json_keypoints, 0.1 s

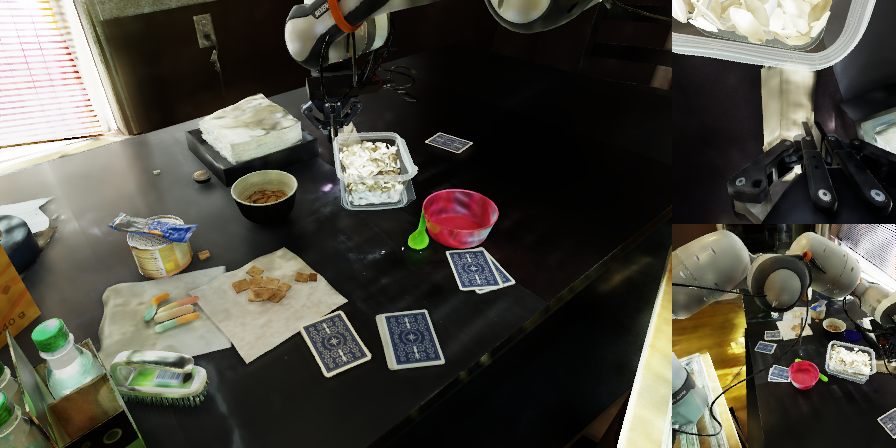R 768 -242 28, 7 -7 -99, 68 73 -1, 9. Camera 199 496 479, 49 -64 -59, -81 -59 -4
{"arm": {"points": [759.6, -233.1, 147.8, 758.0, -252.5, 28.5, 777.4, -231.5, 28.3]}}

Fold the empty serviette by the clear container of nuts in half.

{"arm": {"points": [758.5, -233.6, 152.3, 760.1, -249.6, 33.0, 773.7, -235.0, 32.9]}}
